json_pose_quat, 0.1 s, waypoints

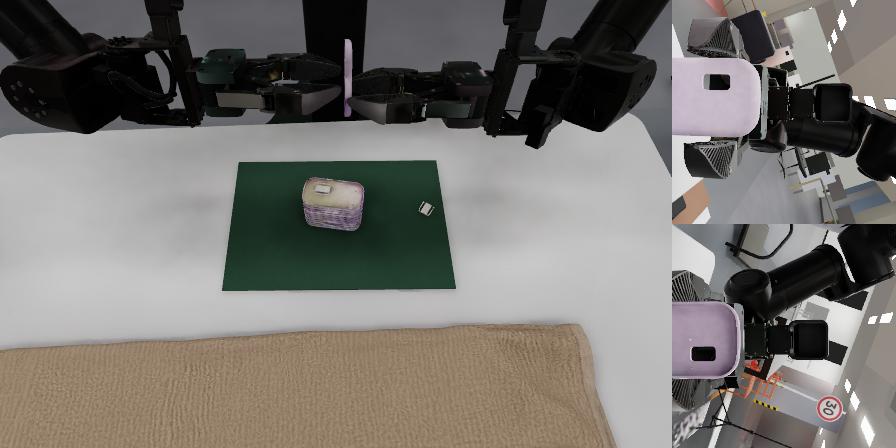R 329 -6 205, 3 100 0, 94 -3 33, 61. L 335 9 188, -3 -100 0, -94 3 -34, 46. Camera 715 -23 559, -47 1 -88, 4 100 -1
{"right": {"position": [0.329, -0.006, 0.205], "rotation": [0.399, -0.417, -0.572, -0.583], "gripper": 0.061}, "left": {"position": [0.335, 0.009, 0.188], "rotation": [0.415, 0.397, -0.585, 0.572], "gripper": 0.046}}

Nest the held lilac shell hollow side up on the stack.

{"right": {"position": [0.328, -0.001, 0.206], "rotation": [0.399, -0.412, -0.577, -0.581], "gripper": 0.060}, "left": {"rotation": [0.411, 0.400, -0.589, 0.569], "gripper": 0.036}}
